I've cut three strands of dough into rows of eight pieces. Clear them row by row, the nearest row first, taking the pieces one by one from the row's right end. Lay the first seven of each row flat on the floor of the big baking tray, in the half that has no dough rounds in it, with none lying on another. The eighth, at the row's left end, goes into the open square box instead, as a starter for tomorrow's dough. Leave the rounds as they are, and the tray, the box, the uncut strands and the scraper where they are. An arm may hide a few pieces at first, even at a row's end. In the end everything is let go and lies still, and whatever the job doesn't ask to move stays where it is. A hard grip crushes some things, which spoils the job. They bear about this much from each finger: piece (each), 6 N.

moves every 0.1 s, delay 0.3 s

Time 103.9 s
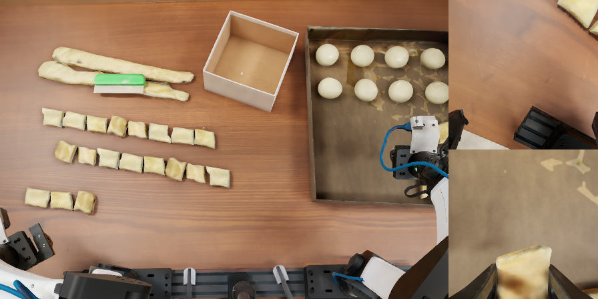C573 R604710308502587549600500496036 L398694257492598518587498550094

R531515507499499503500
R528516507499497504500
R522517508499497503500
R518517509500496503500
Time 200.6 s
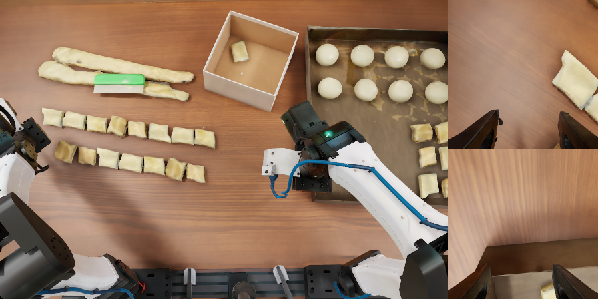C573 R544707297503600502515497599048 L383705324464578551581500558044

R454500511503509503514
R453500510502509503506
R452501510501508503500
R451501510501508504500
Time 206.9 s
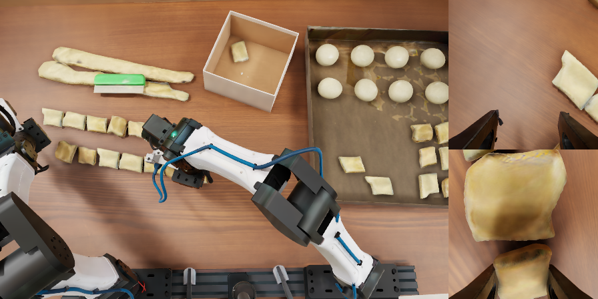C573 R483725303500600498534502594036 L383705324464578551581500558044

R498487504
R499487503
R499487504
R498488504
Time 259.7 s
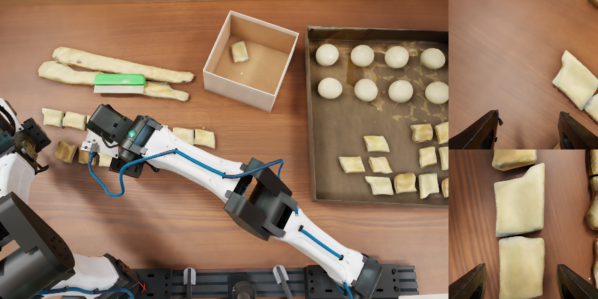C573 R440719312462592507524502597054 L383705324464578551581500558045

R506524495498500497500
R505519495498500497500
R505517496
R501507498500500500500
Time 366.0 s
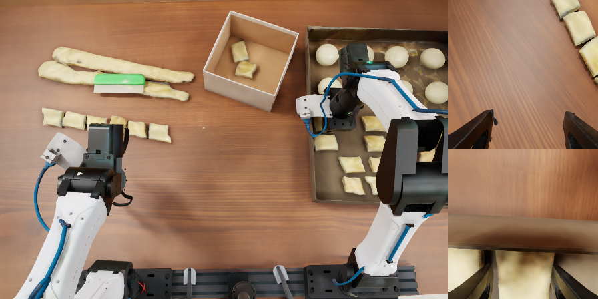C573 R564722335486599500502501600044 L423694301445577533553502585052

R483453504504501500500
R476450510507501500500
R467452510508501501500
R463455509507502501500
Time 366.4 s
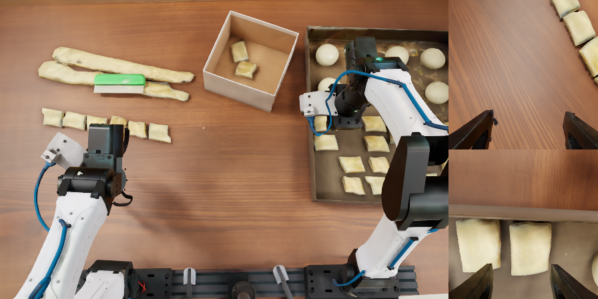C573 R563712333486599500502500600044 L423694301445577533553502585052

R461460507506503502500
R459463506505504502500
R459465505505505503500
R458467505504505504500
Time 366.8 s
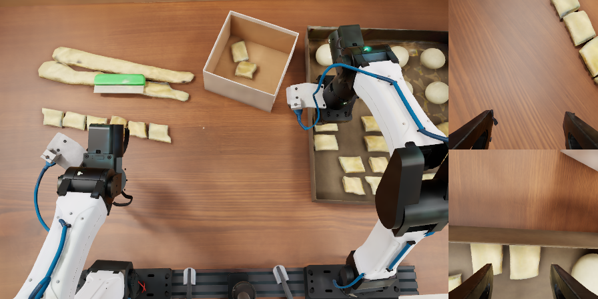C573 R553703334485599502500498600044 L423694301445577533553502585052

R457472504503505505500
R455477503502505505500
R453486501501505506500
R453493500499506506500
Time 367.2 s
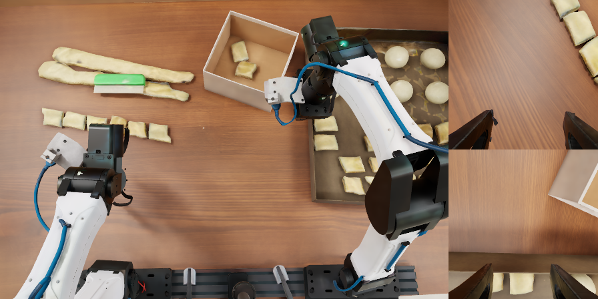C573 R540696334484599504502497600044 L423694301445577533553502585052

R453497500499506506500
R453498502500506506500
R453500503500506506500
R453502503500506506500
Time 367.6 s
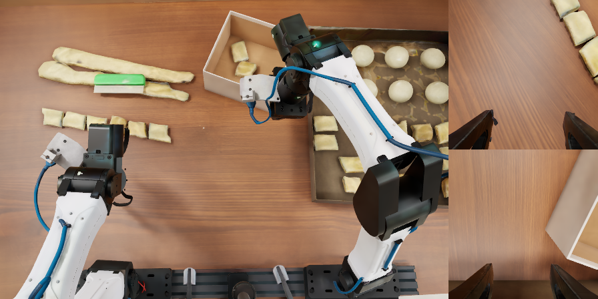C573 R527694333480598503504498600044 L423694301445577533553502585052

R453504503500505507500
R453504502500505507500
R453503502500505507515
R452503502501505507515
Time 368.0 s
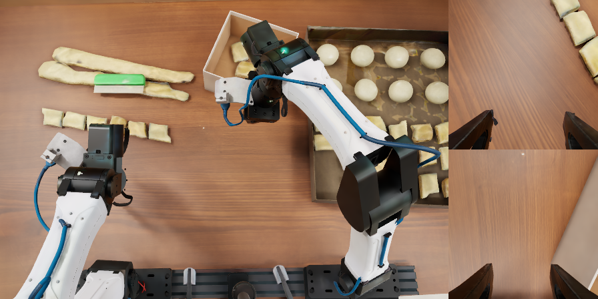C573 R513698332476597502507499600044 L423694301445577533553502585052

R452504502501505506507
R452504501500505506500
R452504501500505506500
R452504501500505506500
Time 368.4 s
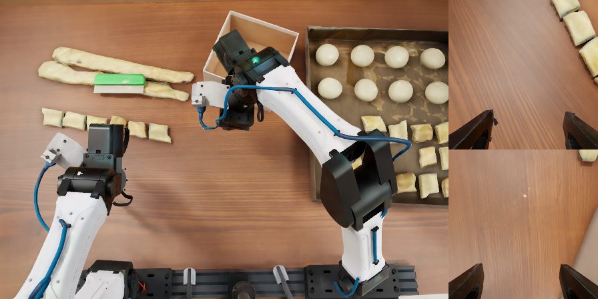C573 R500703332472596502509500600058 L423694301445577533553502585052

R452504501500504506500
R452504501500504506500
R452504501500504506500
R452504501500504506500
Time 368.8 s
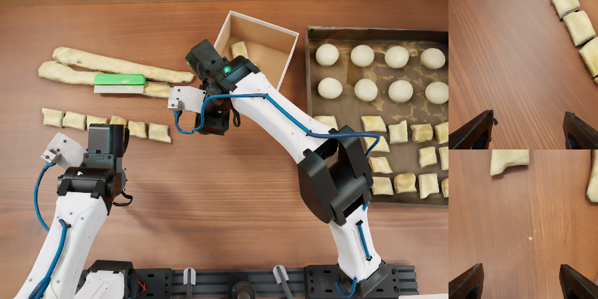C573 R486708331468595502512502599058 L423694301445577533553502585052

R455505500501503505500
R460506500501503504500
R467504500501503504500
R472502502501502503500
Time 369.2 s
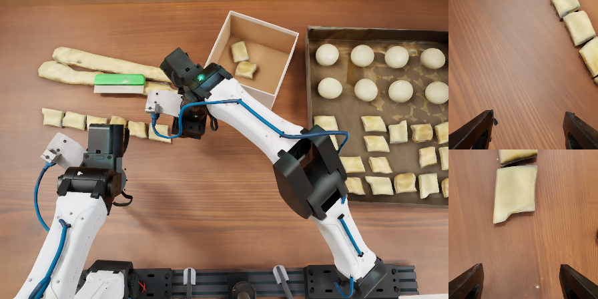C573 R473713331465594502514503599058 L423694301445577533553502585052

R477500503502502503500
R479499503502502503500
R482499501
R483497502502501502500
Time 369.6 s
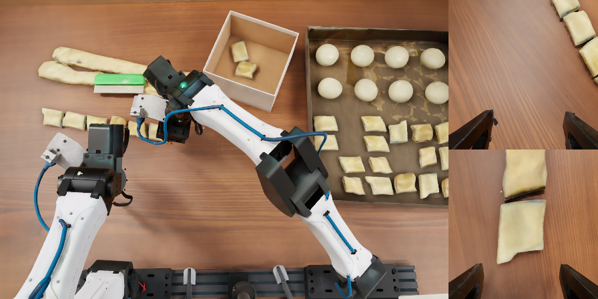C573 R465717331464593502515504599058 L423694301445577533553502585052

R484497502502501502500
R484497502502501502500
R484498501
R485498501
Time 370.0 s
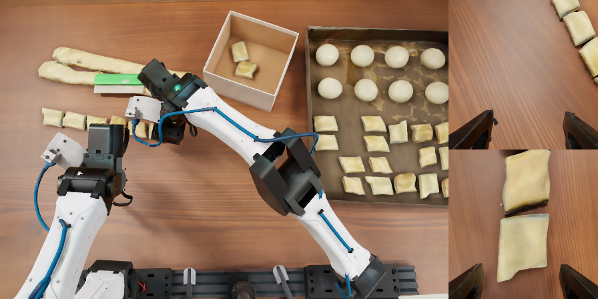C573 R462719331463593502515504599058 L423694301445577533553502585052

R488496500
R491494500
R492493500
R493493500
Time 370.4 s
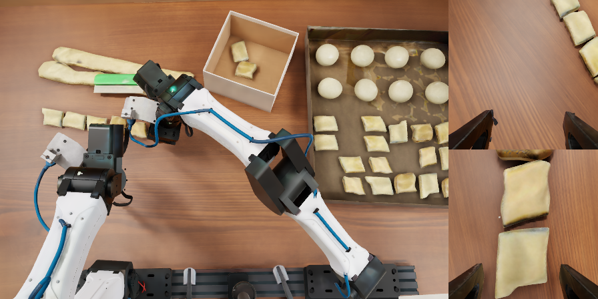C573 R459721331463593502516504599058 L423694301445577533553502585052

R493493500
R493493500
R494495500
R497498500
hold
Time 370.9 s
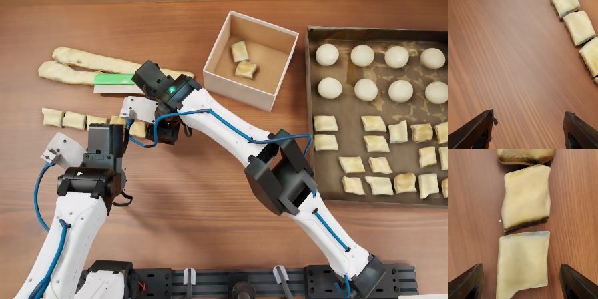C573 R458720331462592502516504599058 L423694301445577533553502585052

R501501502
hold
hold
hold
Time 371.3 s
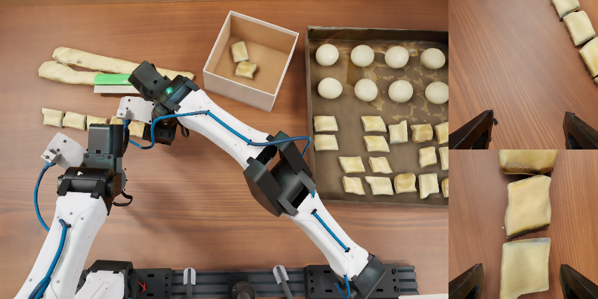C573 R457719331462592503516503599058 L423694301445577533553502585052

hold
R503510499500500499500
R505521497499500498500
R505527496498501497500
R507530494497501497500
R505525496498500498500
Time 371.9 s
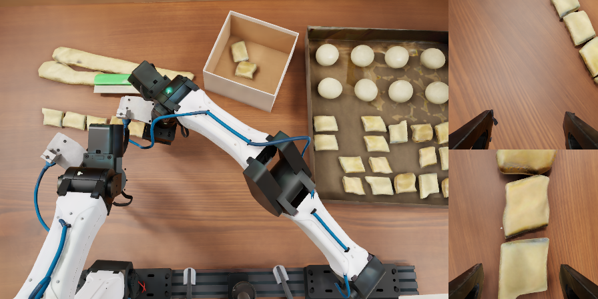C573 R457720331462592504516502599058 L423694301445577533553502585052

R506521495498500498500
R503510498499500499495
R500501500500500500495
R500499500500500501495
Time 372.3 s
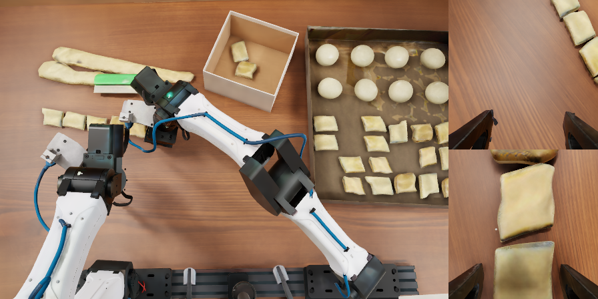C573 R457725331462593504517503599058 L423694301445577533553502585052

R500500500500500501495
R500500500500500500495
R500500500500500500495
R500500500500500501495
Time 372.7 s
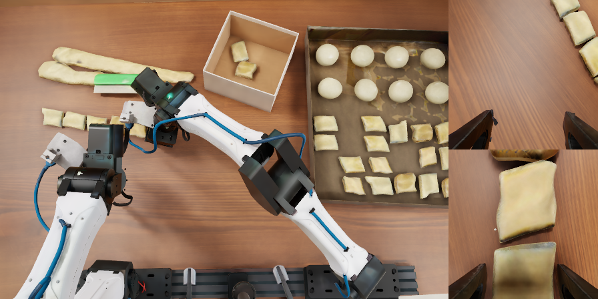C573 R457726331463593504517503599052 L423694301445577533553502585052

R500500500500500501495
R500500500500500500495
R501500499500500500495
R500500500500500500495
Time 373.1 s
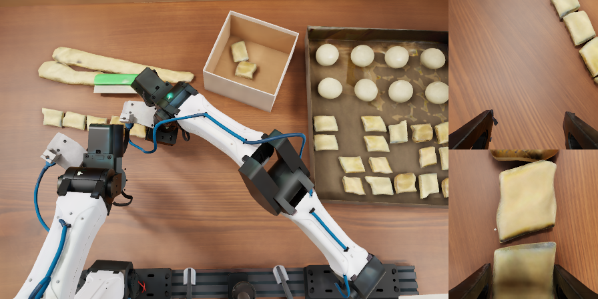C573 R457726331462593504517503599045 L423694301445577533553502585052

hold
hold
hold
hold
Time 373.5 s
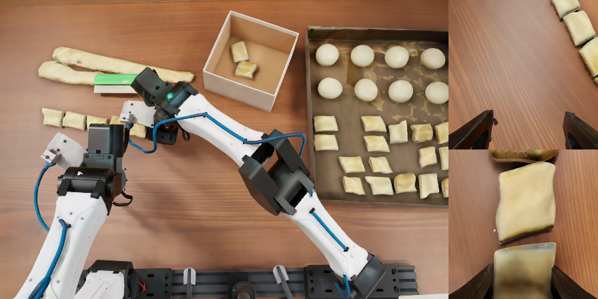C573 R457726331462593504517503599040 L423694301445577533553502585052

hold
R501493500
R502486500501500501500
R502472501502500503500
R502458501503500504500
R501458501503500504500
R499461502504500504500
R498470502503500504500
R500477502502500503500
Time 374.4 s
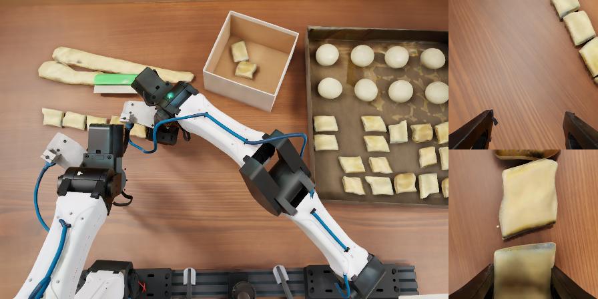C573 R458724331463593504517503599039 L423694301445577533553502585052

R500478502502500502500
R500478502502500502500
R498479503503500503500
R497481504503500503500
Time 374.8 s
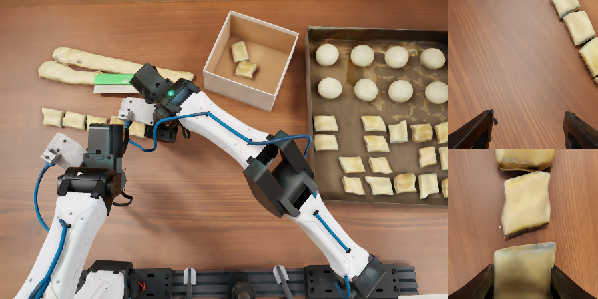C573 R457721331462592505517502599039 L423694301445577533553502585052

R498488502
R499498501
R500502501
R500503501
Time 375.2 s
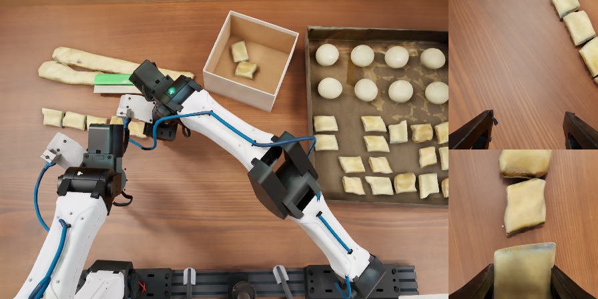C573 R457715331459591507517500599039 L423694301445577533553502585052

R499503500
R499503500
R500503501
R500503501
R500502501
R500502500
R500503500
R500503500
R500503500
R503502499
R507502499
R513501497
R519500493
R527492493
R531485495
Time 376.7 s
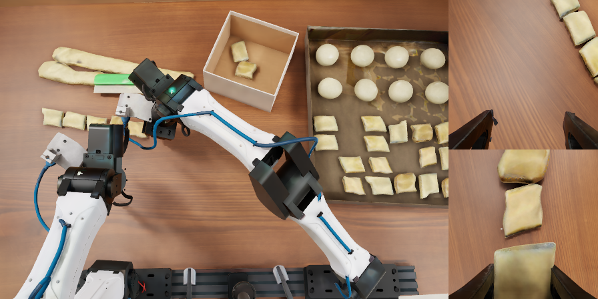C573 R457716331459591507517500599039 L423694301445577533553502585052

R537483494
R541485491500498501500
R544489488499497501500
R544491487499496501500
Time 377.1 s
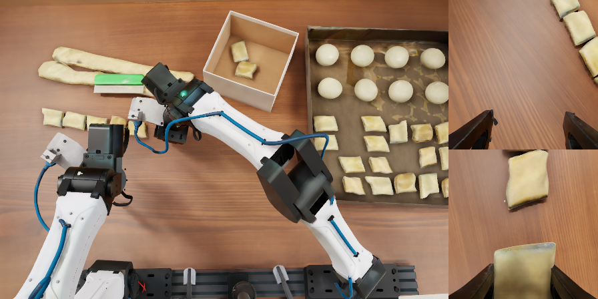C573 R465716329461592507518500598039 L423694301445577533553502585052

R544492486499496501500
R543491486499495502500
R542491485499495502500
R542492485499495502500
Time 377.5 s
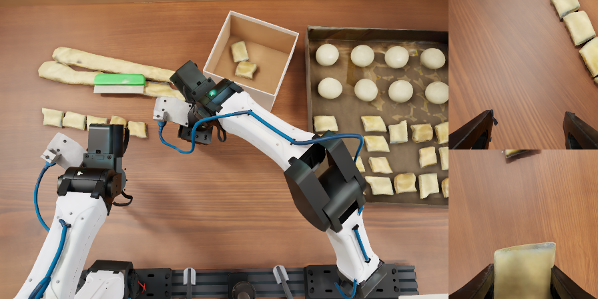C573 R479713328462592507518500598039 L423694301445577533553502585052

R541493485499495502500
R541494484499495502500
R542495484499494501500
R542495483499494501500
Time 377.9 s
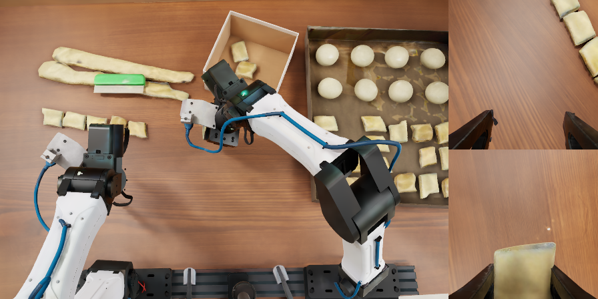C573 R494710325462592506517501599039 L423694301445577533553502585052

R542495482498494501500
R542496480497494501500
R542497480497494501500
R542498480498494501500
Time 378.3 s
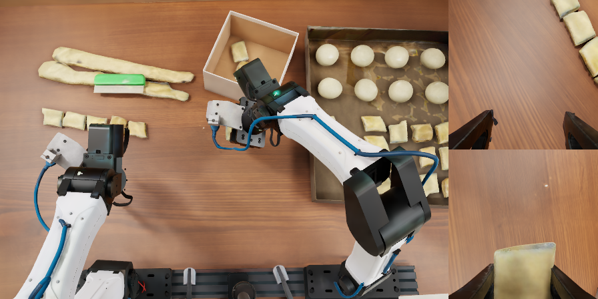C573 R509708323462592506515499599039 L423694301445577533553502585052

R541498480498494502500
R541498479498494502500
R540498479498494502500
R539498479498493502500
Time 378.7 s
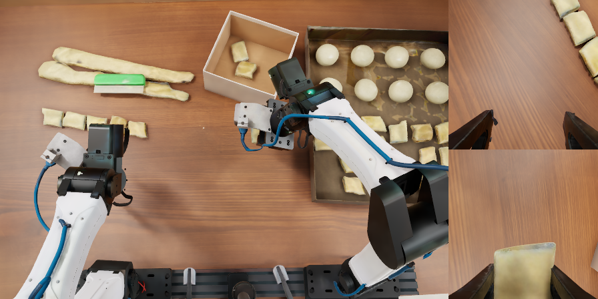C573 R522706321462593505514500599039 L423694301445577533553502585052

R539500479498493502500
R538502480498493502500
R537507476497494502500
R535510473497494503500
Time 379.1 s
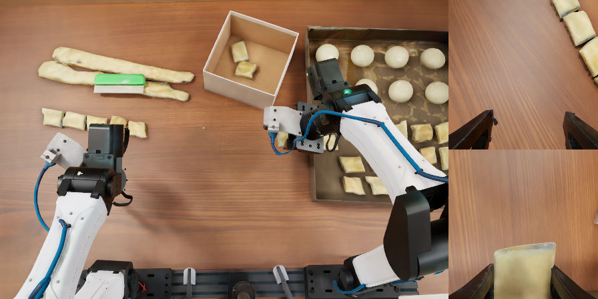C573 R537704318463593504512501599039 L423694301445577533553502585052

R524509475497495503500
R522514477497495503500
R524519479496495503500
R522531477495496503500
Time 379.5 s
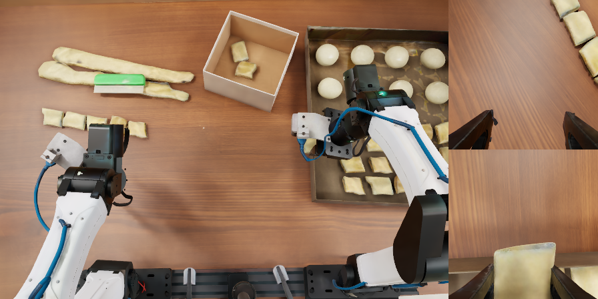C573 R551705314464593502511502599039 L423694301445577533553502585052

R514539478495496504500
R504534479494496504500
R500530482494497504500
R498526489497497503500
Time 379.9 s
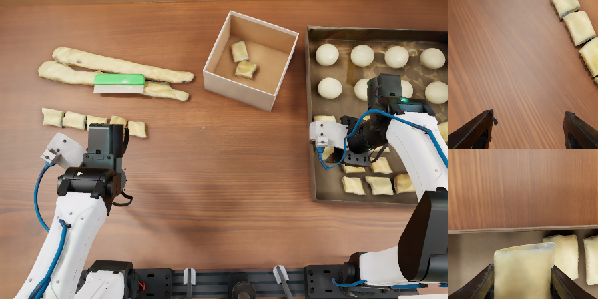C573 R560710311464593501510502600039 L423694301445577533553502585052

R497528488496498503500
R495527484495499504500
R494524484495499504500
R494522484494499504500
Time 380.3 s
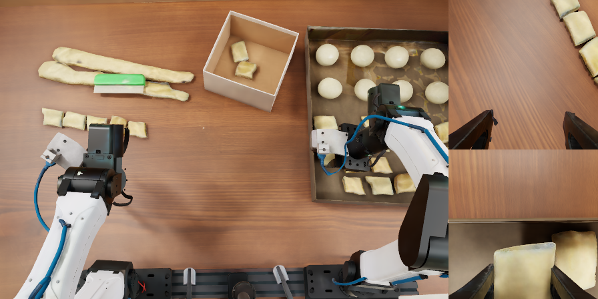C573 R562718310464593501507502600039 L423694301445577533553502585052

R494519484494500504500
R494517484495500504500
R495510490497500503500
R496503496499500503500
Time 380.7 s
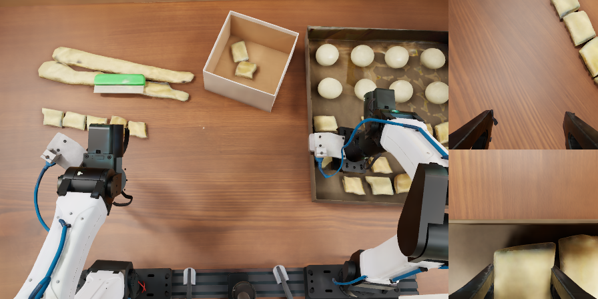C573 R562723310464593500506502600039 L423694301445577533553502585052

R496503496499500503500
R496503496499500503500
R496503496499500503500
R496503495498500503500
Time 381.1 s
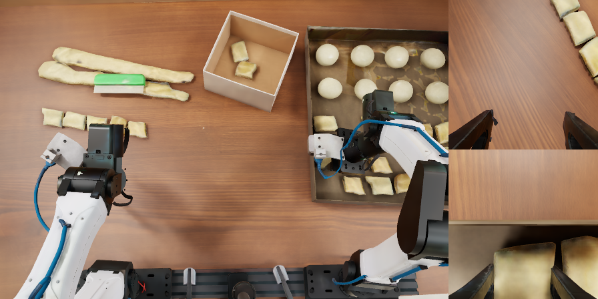C573 R562724310464593501506502600039 L423694301445577533553502585052

R496503495498500503500
R496503495498500503500
R497503495
R499504495
R500503495
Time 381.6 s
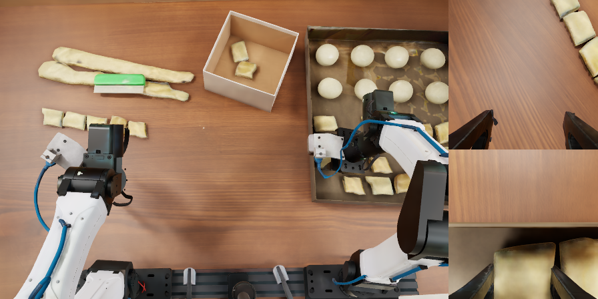C573 R561724310463593501506502600039 L423694301445577533553502585052

R500503495
R499502496
R500501497
R500501498
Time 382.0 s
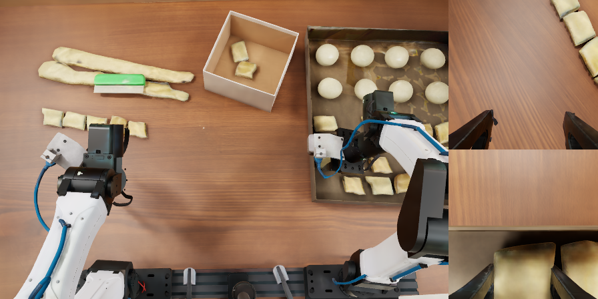C573 R561724310461592500507502600039 L423694301445577533553502585052

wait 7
R500501499500500499509
R500500499500500499509
R500494501502500499505
R501487505504500499500
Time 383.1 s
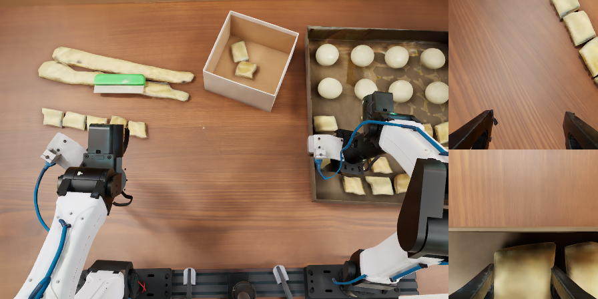C573 R561725309461592500506503600041 L422694301445577533553502585052

R501478505507500498500
R501469506509500498500
R501464506511500498500
R502464506511500498500
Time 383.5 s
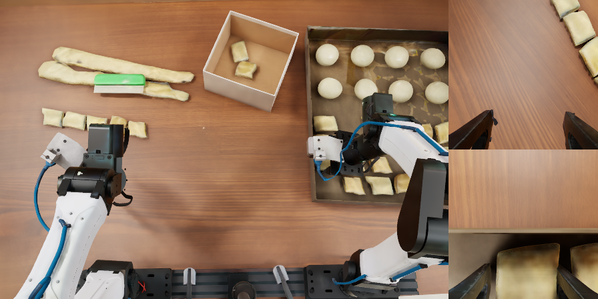C573 R561725309461592500506503600047 L422694301445577533553502585052

R498463506509500498500
R494462506506500499500
R486460511505500499500
R478456518506501499500
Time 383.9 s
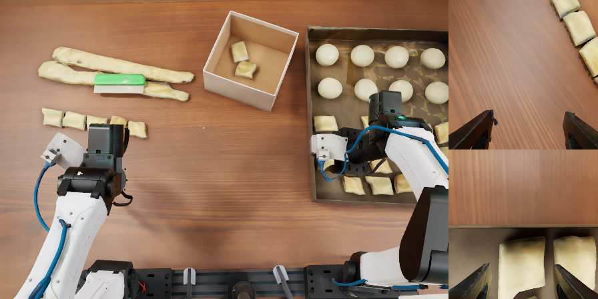C573 R561716309462592507506495600047 L422694301445577533553502585052

R469463520507502499500
R464472520506503500500
R461483518504505500500
R460487520504506501500
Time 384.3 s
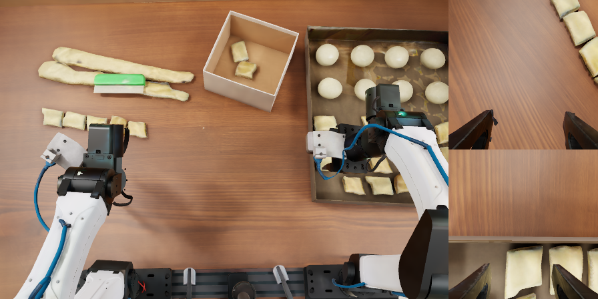C573 R555707309461592506504495600047 L422694301445577533553502585052

R459491521503507501500
R459494520501507502500
R458495519501507502500
R457494520501507502500
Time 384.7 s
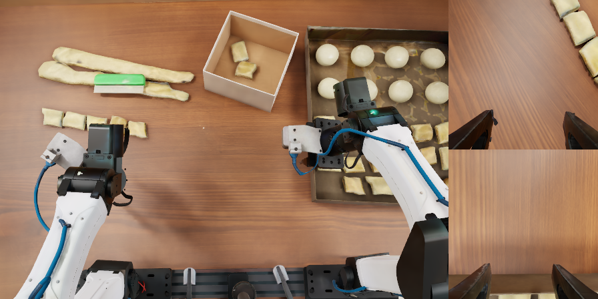C573 R542705311460591507504494600047 L422694301445577533553502585052

R456493520501507503500
R456493521502507503500
R456493520502507503500
R455493519501507503500
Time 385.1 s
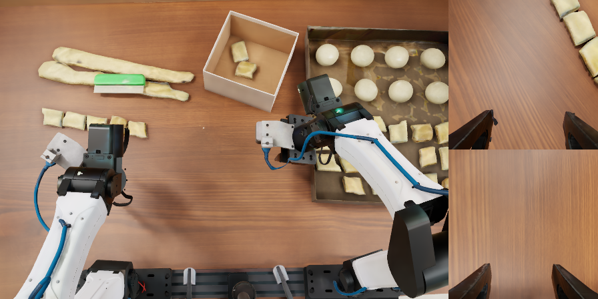C573 R528707314458591506506496600047 L422694301445577533553502585052

R454493520501507504500
R453493520502507504500
R453493519502507504500
R453493519502507504500
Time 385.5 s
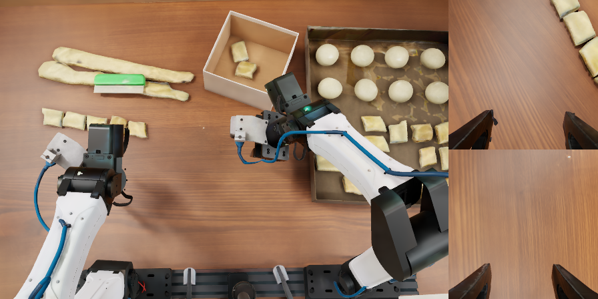C573 R515709317456590506509498600047 L422694301445577533553502585052

R453493520502507505500
R452493519502507505500
R452493518502507505507
R451493518502506505507
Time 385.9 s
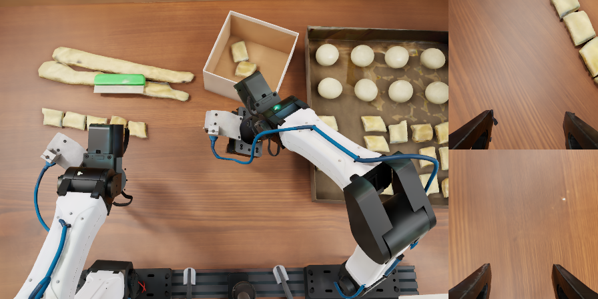C573 R501711320454588506513500599047 L422694301445577533553502585052

R451493518502506504500
R450493519502506504500
R449492518502506505500
R449492518502506505500
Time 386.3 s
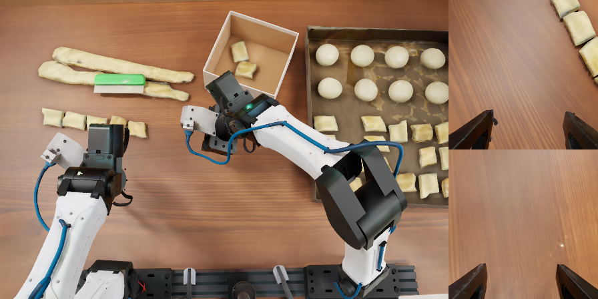C573 R487713323451587507516502599053 L422694301445577533553502585052

R450492517502506505500
R450493517503505505500
R450493516503505504500
R451494515502505504500
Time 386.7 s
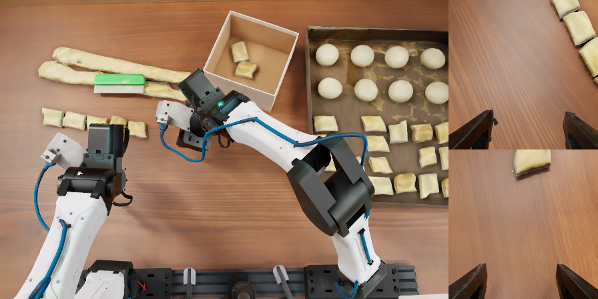C573 R472715326448585507519504598053 L422694301445577533553502585052

R465492511502504502500
R470493510502504502500
R471493511502503502500
R469493511503503502500
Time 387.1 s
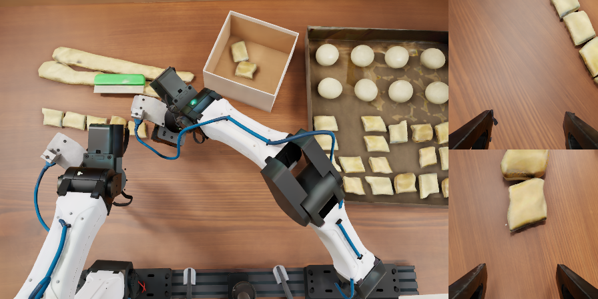C573 R458717330446584508521504598053 L422694301445577533553502585052

R477494507503502502500
R480494506503502502500
R481494507503502502500
R481494507503502501500
